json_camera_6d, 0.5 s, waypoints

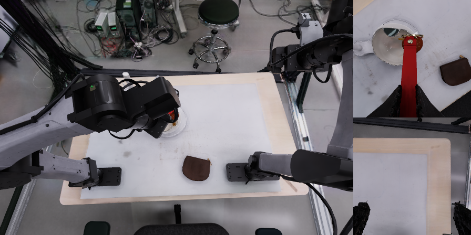R 329 -158 525, -1 -7 100, 100 -3 0, 94. L -51 5 515, 24 6 97, 82 53 -23, 16. Camera 737, -1 -40 -92
{"right": {"position": [0.329, -0.158, 0.525], "rotation": [-0.033, -0.997, -0.071, 0.999, -0.034, 0.004], "gripper": 0.094}, "left": {"position": [-0.051, 0.005, 0.515], "rotation": [0.524, -0.848, -0.079, 0.819, 0.527, -0.229], "gripper": 0.016}}

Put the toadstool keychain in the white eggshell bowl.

{"right": {"position": [0.329, -0.158, 0.525], "rotation": [-0.033, -0.997, -0.071, 0.999, -0.034, 0.005], "gripper": 0.094}, "left": {"position": [-0.088, -0.006, 0.498], "rotation": [0.399, -0.915, -0.064, 0.891, 0.403, -0.210], "gripper": 0.009}}
